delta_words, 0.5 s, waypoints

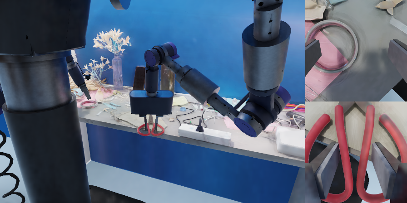R -6 406 749, -1 96 27, 100 1 1, 33. L -332 346 985, 32 94 14, 38 1 -93, 70. Camera 426, 0 36 93, 100 0 0

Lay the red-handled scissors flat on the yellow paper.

R right 21 up 56 away 32 tipaway 0 close 24 L left 1 away 1 tipaway 0 open 1
